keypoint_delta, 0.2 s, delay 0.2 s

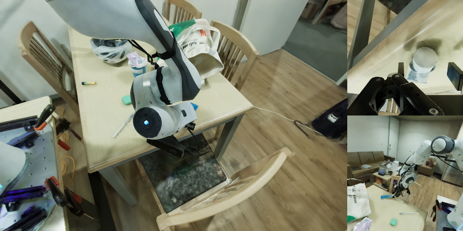R 38 562 430, 27 75 60, -91 -1 42, 63. Camera 590, 0 78 63, 100 0 0

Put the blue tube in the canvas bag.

R502508502463502513536502480
